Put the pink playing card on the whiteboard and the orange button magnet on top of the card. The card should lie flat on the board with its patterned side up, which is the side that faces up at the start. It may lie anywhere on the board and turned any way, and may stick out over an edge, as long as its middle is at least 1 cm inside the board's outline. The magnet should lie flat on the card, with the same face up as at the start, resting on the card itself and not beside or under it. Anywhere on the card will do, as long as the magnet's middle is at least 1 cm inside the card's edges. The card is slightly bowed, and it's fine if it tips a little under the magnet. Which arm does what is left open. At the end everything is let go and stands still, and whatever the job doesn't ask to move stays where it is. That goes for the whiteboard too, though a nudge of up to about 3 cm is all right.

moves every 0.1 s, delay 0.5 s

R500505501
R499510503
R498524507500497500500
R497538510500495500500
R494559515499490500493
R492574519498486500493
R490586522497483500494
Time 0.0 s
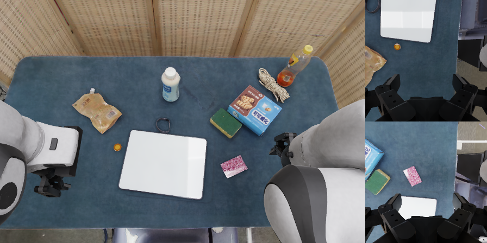C568 R568641270500600500499499400085e566556153 L442643274503600498500498400085e441555157

R490593524497481499500
R491596525496481499500
R492596525496481499500
R494594522496481499500
R496592520497481499500
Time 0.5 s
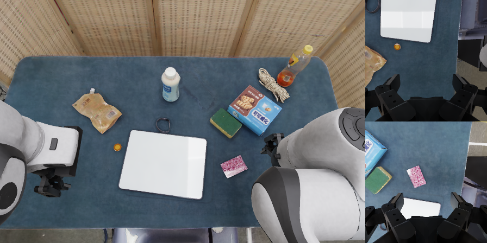C568 R567654275500600503507503400078e567554160 L442643274503600498500498400085e441555157

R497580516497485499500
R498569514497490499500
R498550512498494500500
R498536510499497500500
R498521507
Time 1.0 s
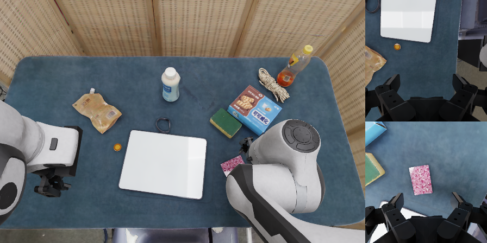C568 R563686283500600503530503405078e567548192 L442643274503600498500498400085e441555157

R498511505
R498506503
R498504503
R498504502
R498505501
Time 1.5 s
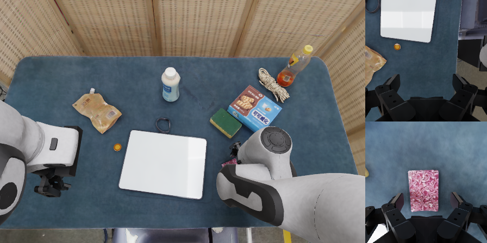C568 R563706286500600500540500408078e565553217 L442643274503600498500498400085e441555157

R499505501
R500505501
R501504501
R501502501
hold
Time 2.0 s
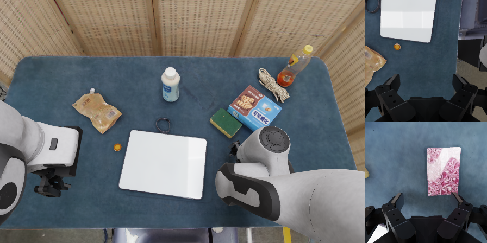C568 R563707287500600501540501408078e565554219 L442643274503600498500498400085e441555157

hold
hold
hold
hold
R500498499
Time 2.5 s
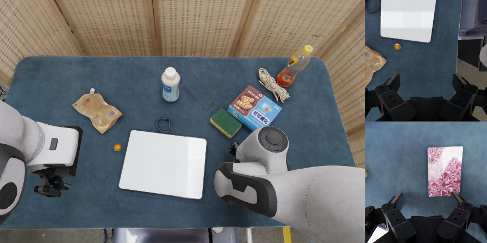C568 R563709287500600500540500408078e564554221 L442643274503600498500498400085e441555157

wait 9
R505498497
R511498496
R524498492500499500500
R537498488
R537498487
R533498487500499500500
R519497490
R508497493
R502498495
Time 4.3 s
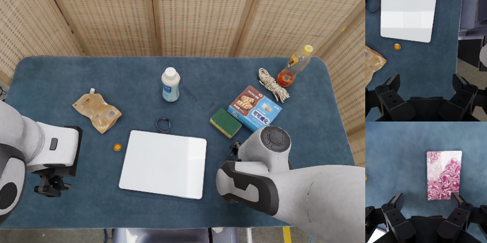C568 R565709287500600500541500409078e565554221 L442643274503600498500498400085e441555157

R500498495
R500498495
R500498496
R501499497
R501499499
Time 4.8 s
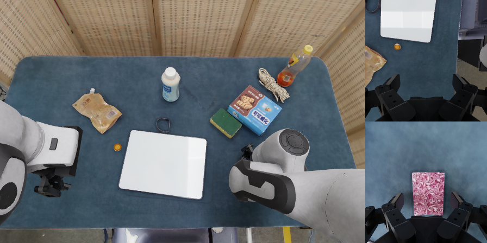C568 R575709285500600500542499409078e568554220 L442643274503600498500498400085e441555157

hold
hold
hold
hold
hold
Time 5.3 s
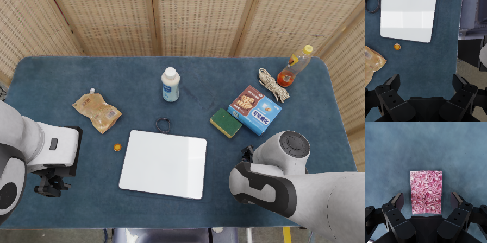C568 R575708283500600500542500409078e568554219 L442643274503600498500498400085e441555157

R500504502
R499506503
R499508503
R499511504
R500514504
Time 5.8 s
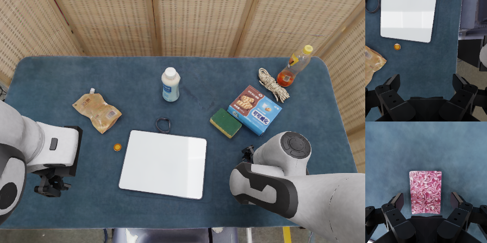C568 R575708283500600500542500409078e568553219 L442643274503600498500498400085e441555157

R500516504
R500518504
R501520504
R501519504
R501520504
R501520505
R500519506
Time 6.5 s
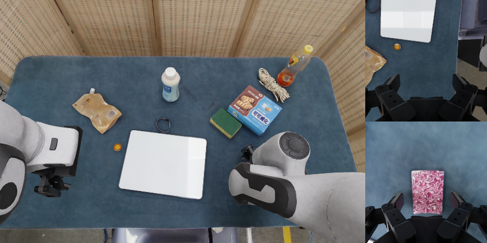C568 R574709284500600501543501410078e568554219 L442643274503600498500498400085e441555157

R500519506
R501520507
R501519507
R501519507
R501520507
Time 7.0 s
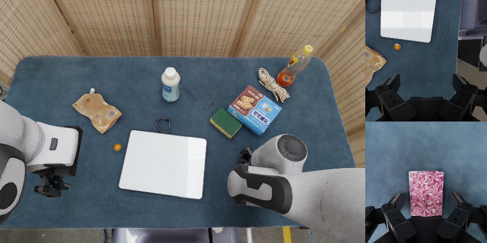C568 R574712283500600501543501410078e568555223 L442643274503600498500498400085e441555157

R500500500500500500500
hold
hold
hold
R500501499500500500492
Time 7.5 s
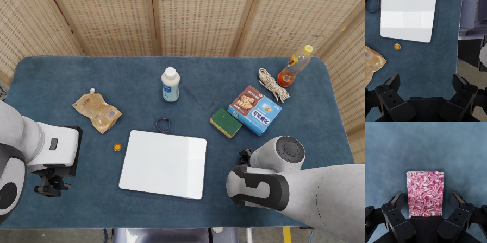C568 R574714283500600501543501410078e568556225 L442643274503600498500498400085e441555157

R500500499500500500492
R500499499500500500485
R500499500499500500492
R500500499499500500460
R499501501499500500460
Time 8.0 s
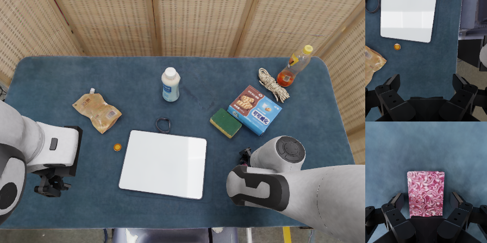C568 R574713283500600501543501410078e568556224 L442643274503600498500498400085e441555157

R499502501499500500460
R499504499499501500460
R499505499498501500460
R499505499498501500460
R499505499
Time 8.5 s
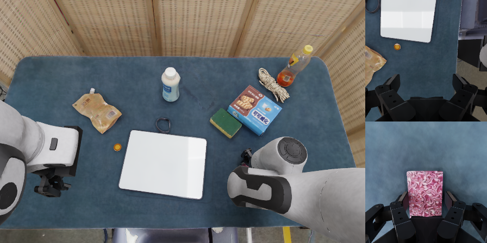C568 R575712283500600502543502410056e568555223 L442643274503600498500498400085e441555157

R499505499
R499505499
R499505500
R498500500
R497495501
R494484502
R491474502
R488468503
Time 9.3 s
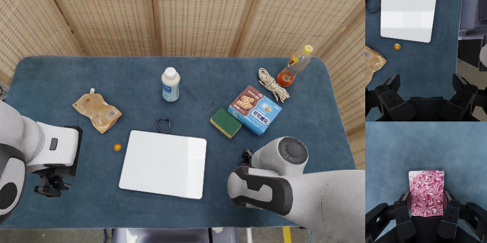C568 R575712283500600502543502410052e568555222 L442643274503600498500498400085e441555157

R488464504
R492470503
R496478502
R499486500
R501492498
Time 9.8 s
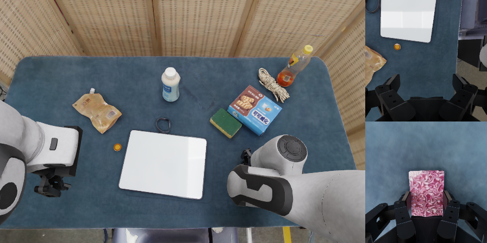C568 R573710282499600500542500409052e568554221 L442643274503600498500498400085e441555157

R501494497
R501494497
R500494497
R500494498
R499495498
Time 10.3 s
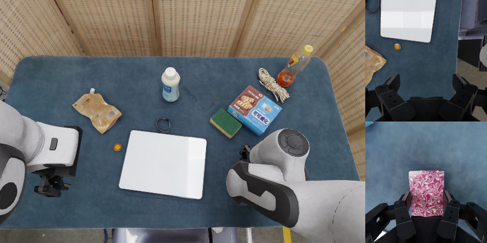C568 R570704284499600501542501409052e567552214 L442643274503600498500498400085e441555157

R500497499
hold
hold
hold
hold
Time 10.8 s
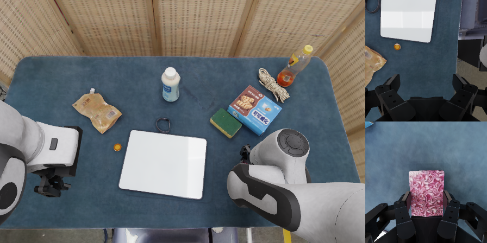C568 R571703283500600501542501409052e567551212 L442643274503600498500498400085e441555157

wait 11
R495501501
R489501502
R474500503
R460499504
R463499504
R459498505
R458498506
